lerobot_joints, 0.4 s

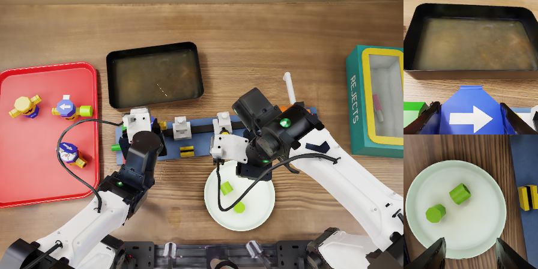R joints 35 85 67 -67 -13 -46, 195 -60 149, -6 24 -97, 99 -11 -9, 41. L joints -27 70 19 16 -25 -21, 315 170 108, 86 4 -51, 10 -99 9, 45. Camera 24 35 906, 31 0 -95, -1 -100 0
{"right_j1.pos": 35.0, "right_j2.pos": 84.8, "right_j3.pos": 67.2, "right_j4.pos": -67.4, "right_j5.pos": -13.1, "right_j6.pos": -46.3, "right_grip.pos": 43, "left_j1.pos": -26.8, "left_j2.pos": 69.6, "left_j3.pos": 18.8, "left_j4.pos": 16.2, "left_j5.pos": -25.0, "left_j6.pos": -20.6, "left_grip.pos": 48}

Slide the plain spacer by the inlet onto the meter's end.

{"right_j1.pos": 30.8, "right_j2.pos": 101.9, "right_j3.pos": 91.1, "right_j4.pos": -76.8, "right_j5.pos": -16.2, "right_j6.pos": -46.2, "right_grip.pos": 1, "left_j1.pos": -26.1, "left_j2.pos": 69.5, "left_j3.pos": 18.5, "left_j4.pos": 15.7, "left_j5.pos": -25.5, "left_j6.pos": -19.5, "left_grip.pos": 35}
